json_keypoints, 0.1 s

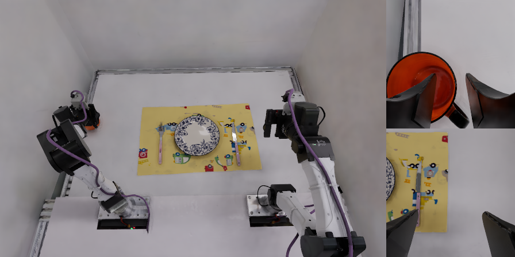R 246 -301 241, 78 1 -62, 1 -100 0, 90. L 421 493 78, 90 -4 -44, -4 -100 1, 42. Camera -159 16 960, 49 0 -87, -2 -100 -1
{"right": {"points": [152.0, -301.8, 315.4, 245.5, -245.9, 240.7, 246.5, -356.2, 240.9]}, "left": {"points": [313.7, 497.8, 131.3, 420.1, 462.4, 78.4, 422.4, 524.4, 78.0]}}

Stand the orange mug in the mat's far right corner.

{"right": {"points": [151.9, -301.8, 315.3, 245.6, -245.8, 240.8, 246.6, -356.3, 241.0]}, "left": {"points": [320.0, 497.2, 133.1, 427.5, 463.1, 81.5, 428.8, 525.5, 80.8]}}
